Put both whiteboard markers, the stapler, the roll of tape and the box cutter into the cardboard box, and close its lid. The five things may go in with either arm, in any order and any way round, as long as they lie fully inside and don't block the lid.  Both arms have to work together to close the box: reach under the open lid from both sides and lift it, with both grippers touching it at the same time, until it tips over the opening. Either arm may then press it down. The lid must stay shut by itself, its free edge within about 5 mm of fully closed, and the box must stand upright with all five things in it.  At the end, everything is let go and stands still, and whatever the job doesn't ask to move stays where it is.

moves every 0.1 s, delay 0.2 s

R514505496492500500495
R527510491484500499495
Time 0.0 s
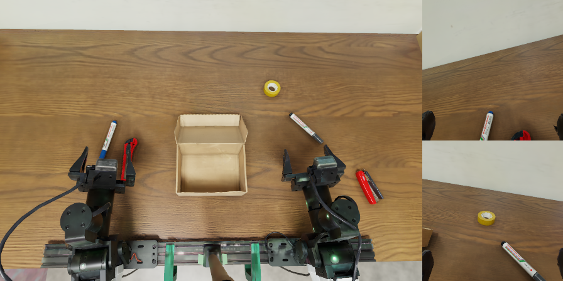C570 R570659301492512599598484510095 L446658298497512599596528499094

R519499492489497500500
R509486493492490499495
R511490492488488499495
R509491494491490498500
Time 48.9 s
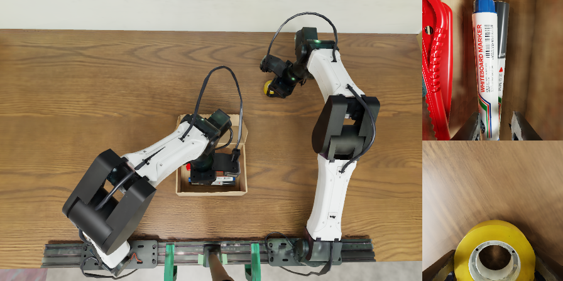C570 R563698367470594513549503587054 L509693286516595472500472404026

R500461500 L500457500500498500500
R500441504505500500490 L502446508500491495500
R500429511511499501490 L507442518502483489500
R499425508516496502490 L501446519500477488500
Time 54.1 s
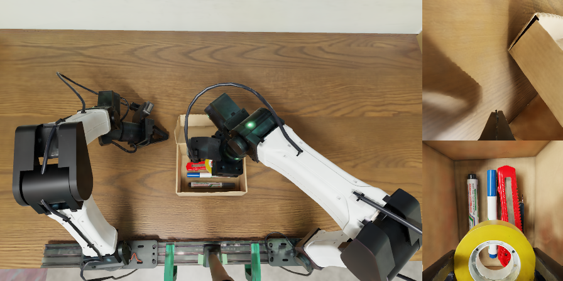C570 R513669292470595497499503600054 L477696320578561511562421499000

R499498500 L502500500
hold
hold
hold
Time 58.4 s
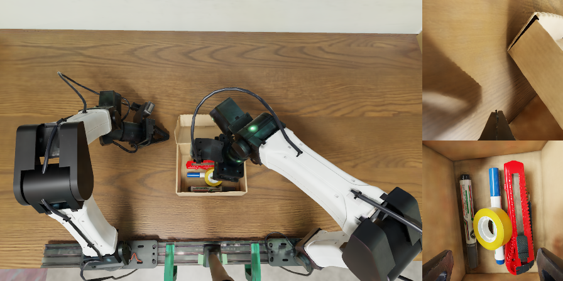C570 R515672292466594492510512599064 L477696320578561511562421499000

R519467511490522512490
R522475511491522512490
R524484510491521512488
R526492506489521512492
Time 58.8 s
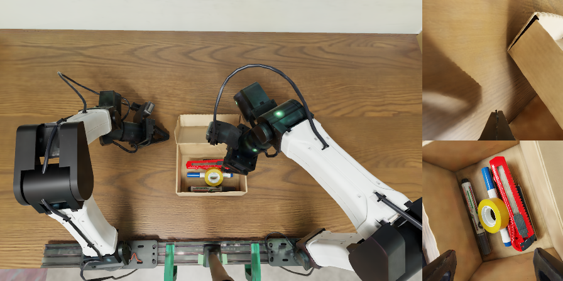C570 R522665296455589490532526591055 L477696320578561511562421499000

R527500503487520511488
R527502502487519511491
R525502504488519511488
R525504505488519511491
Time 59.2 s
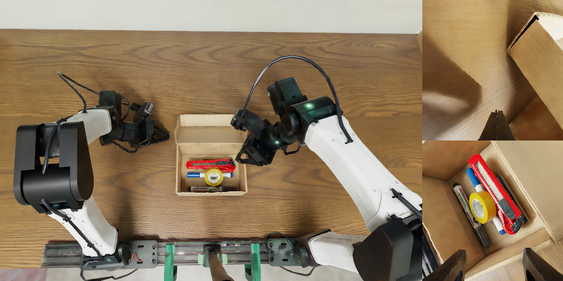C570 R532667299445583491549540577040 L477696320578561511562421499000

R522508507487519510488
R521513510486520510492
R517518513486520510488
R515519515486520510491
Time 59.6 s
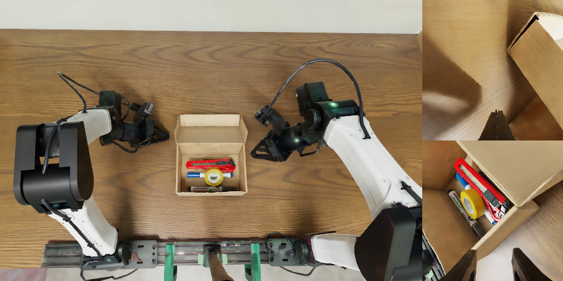C570 R541670302436577494560554559025 L477696320578561511562421499000

R509520517486520510489
R505522518485521511493
R500523518484521511488
R498523517483522511491
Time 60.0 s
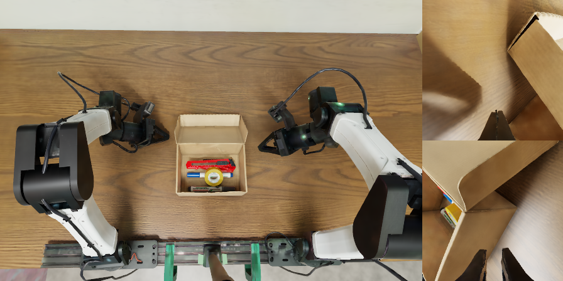C570 R546678308429571500565565540009 L477696320578561511562421499000

R495522517482522511500
R493520516482522511500
R494514510484517508500
R494512507487512506500
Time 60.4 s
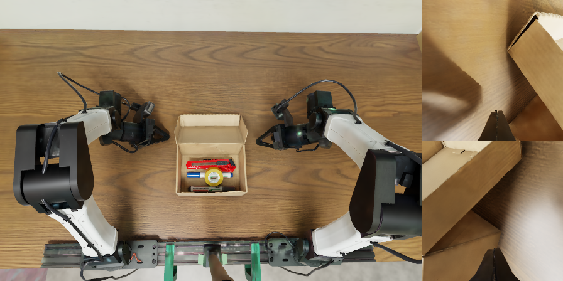C570 R545687316424564508565574518000 L477696320578561511562421499000

R495511508491508504500
R495512508493505504500
R495511506494504503500
R495508506496503502500
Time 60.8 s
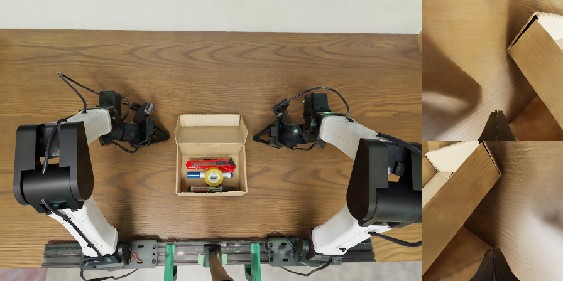C570 R544691319422562511563578504000 L477696320578561511562421499000

R495506506497502502500
R495506506497501502500
R495506506
R494505508499501501500
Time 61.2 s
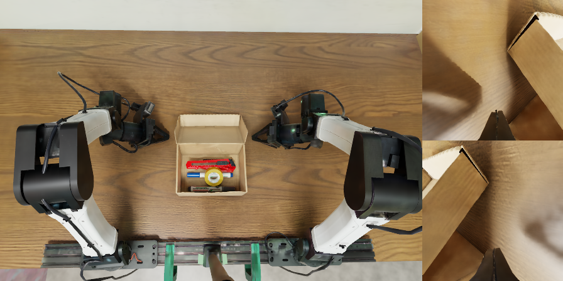C570 R544694320422561511562579499000 L477696320578561511562421499000

R495501509
R496499507
R497498505
R497498506
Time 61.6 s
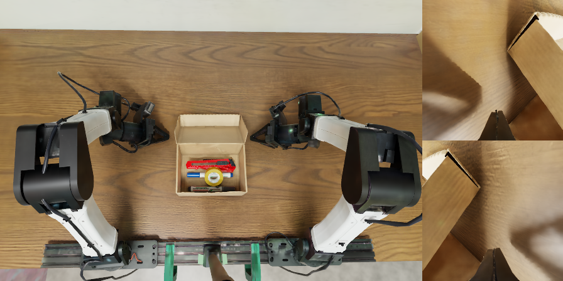C570 R543696320422561511561579497000 L477696320578561511562421499000

R497498506
R498497506
R499497505
R499498503
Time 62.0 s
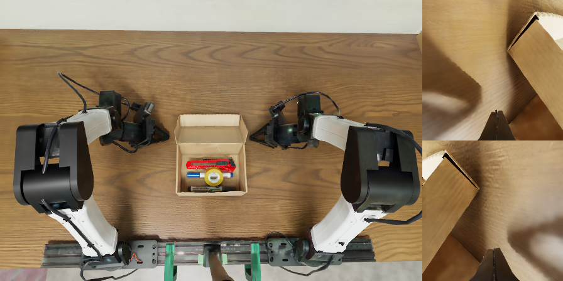C570 R543696321422561511561579497000 L477696320578561511562421499000

hold
hold
hold
hold
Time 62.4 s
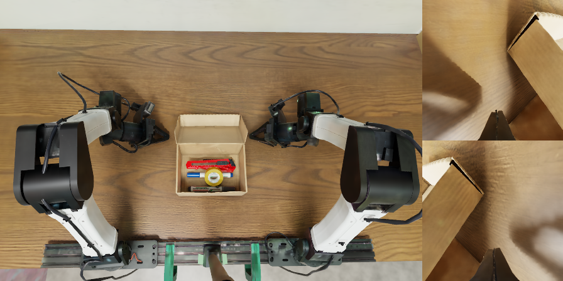C570 R542696322421561511561579498000 L477696320578561511562421499000

R492503499 L509503501
R485505499 L516505501
R481508496 L520506498
R488510490495501500500 L513506495495498499500
R492511489494501500500 L510505497495497499500
R494511490495502499500 L508504499496497500500
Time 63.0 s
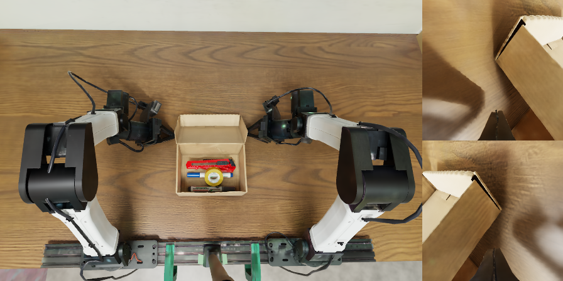C570 R537695324421560513560580503000 L483697321579561511562421494000

R492509491496501499500 L510503499495497500500
R493509490495501499500 L509503498495498500500
R496509491495501498500 L506504498496497500500
R496509492496501498500 L505504499497498500500
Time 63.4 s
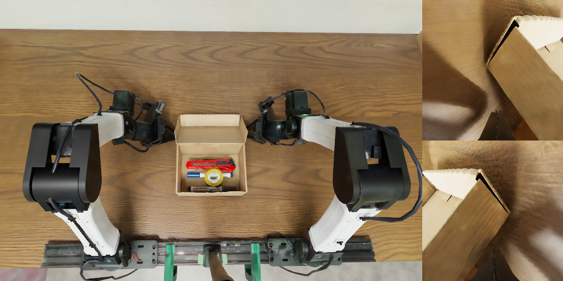C570 R533696324420559512560580502000 L486698321579560511561421495000

R495509494497501498500 L506504499496498501500
R496509494497501498500 L506503500496498501500
R499509492496501498500 L504503500497498501500
R501508492496501498500 L501502501498498501500
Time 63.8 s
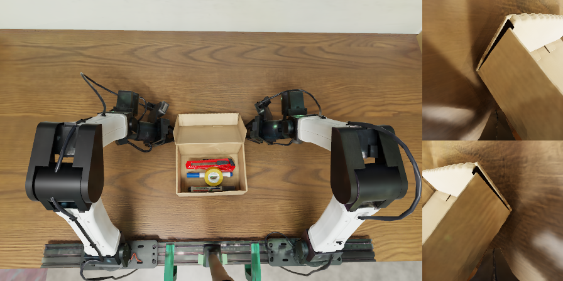C570 R531696324420559512560580501000 L488698321579560510561421496000

R502507493497501498500 L500502501
R502507493498501498500 L500502500
R502507493498501498500 L499502501
R502506493 L499502500
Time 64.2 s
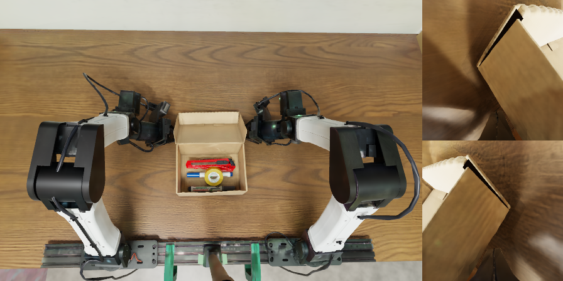C570 R531697324420559511560580500000 L489698321579560510561421497000

R502504496 L499502500
R501502499
R501500500
hold
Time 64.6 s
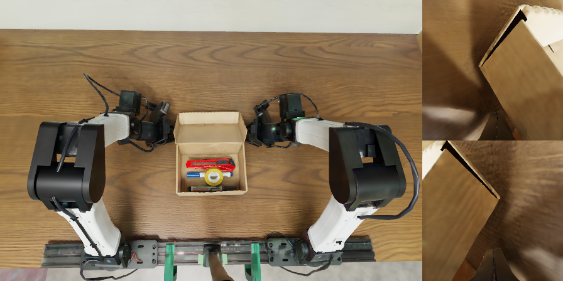C570 R531699322421561511561579498000 L489698321579561510561421499000

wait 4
R499495505503499501500 L500496504502501499500
R499491508505498501500 L500492508505502499500
R498485513510496502500 L502486513510504497500
R497480518516494503500 L503481517516506496500
R496471522522491504500 L504473522522508494500
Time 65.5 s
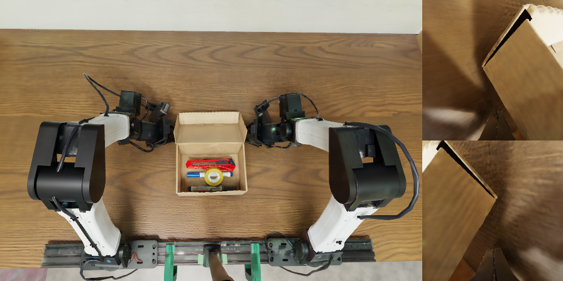C570 R532699322421561511561579499000 L488699321578561510562421498000

R495465523526490505500 L504466523525509493500
R495459522529489505500 L504459523528510493500
R495453521530489505500 L504452523530511493500
R495448519531489505500 L504445522533511494500
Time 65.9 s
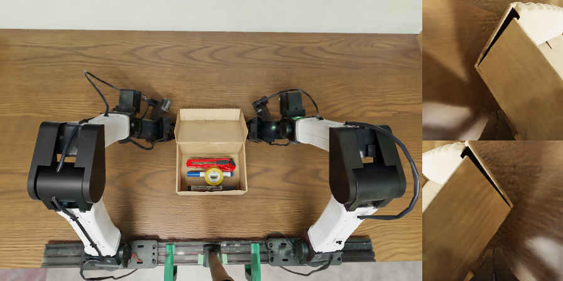C570 R530695326419557515559579518000 L490696324581557514558421481000

R495446517532489505500 L503440522535511494500
R496445513532489504500 L502438518535510495500
R497446508532489503500 L502439513534510496500
R498449502531489503500 L502441507534510496500
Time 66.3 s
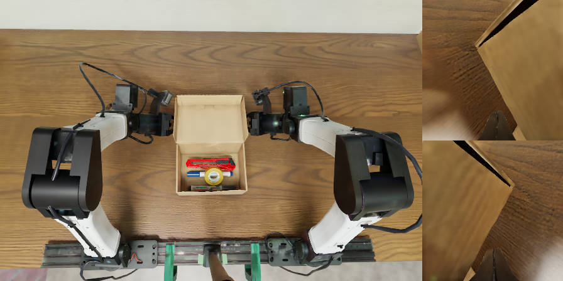C570 R529684331416550522554571544000 L491686329584550521553428456000

R499452497530489502500 L501444501533510497500
R499457491529490502500 L501450493532509498500
R500459489529491501500 L500453489531509498500
R500462484528491501500 L500456485530508499500
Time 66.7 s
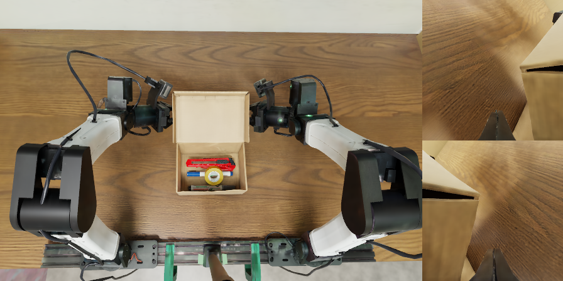C570 R528672332413541528548555568000 L492673331587541528548445432000

R500463482528491500500 L500457482530508499500
R500466478528491500500 L499460478530508499500
R501468476528491500500 L499463476530508500500
R501474473528492499500 L499469473529508500500
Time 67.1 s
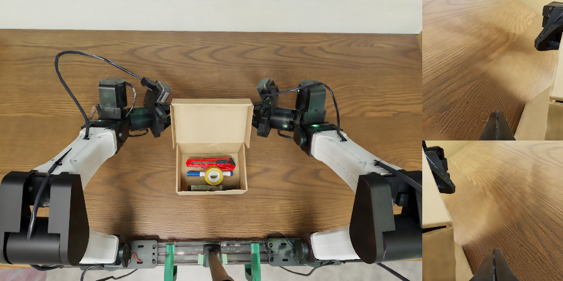C570 R528662327411532532542533584000 L492663326589533533543466416000

R501478471527493499500 L499473471529507501500
R502484468526494497500 L498480468528506502500
R502488467525495496500 L497484467527505503500
R503494465526496496500 L495489464527505504500
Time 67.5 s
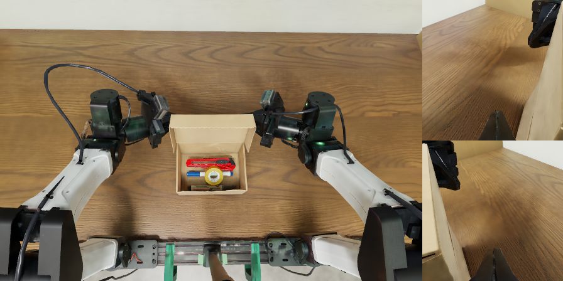C570 R528656318409524533536508593000 L493657317590525535538492408000

R505498464527497495500 L494494462528504504500
R505506464520496497500 L494500463524505503500
R505510466514494498500 L494505464518506501500
R504517469504491501500 L496512467510508499500
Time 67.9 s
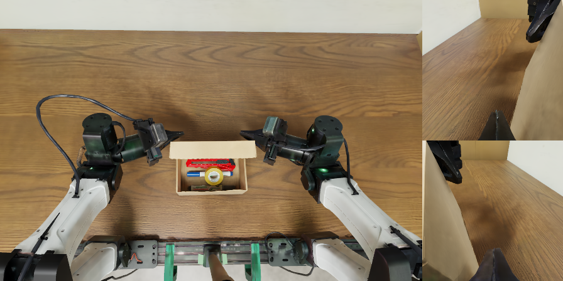C570 R529655306408518536533482593000 L492656305591519538535517408000

R503520471498489504500 L498516469504510497500
R501513479497490504500 L499510478502508497500
R500517483494490504500 L499511483501508496500
R500517487494491505500 L499513487501508496500
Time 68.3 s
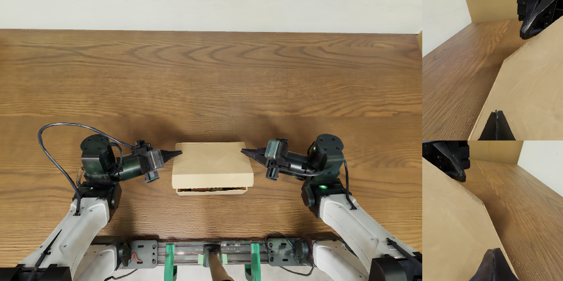C570 R530662297405516528525482595000 L491662296593516532529519406000

R501520487493491505500 L499516487499508496500
R501515489493493504500 L499510489500506497500
R501507492496495503500 L498503493502504498500
R502503495499496502500 L498500496503503498500
